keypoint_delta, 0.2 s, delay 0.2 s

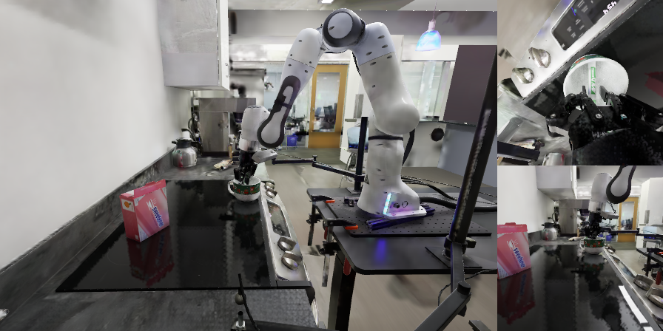R -22 365 1004, -14 98 11, -62 0 -79, 39. Camera 433, 0 27 96, 100 0 0

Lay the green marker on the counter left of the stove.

R502499500498500495503500503
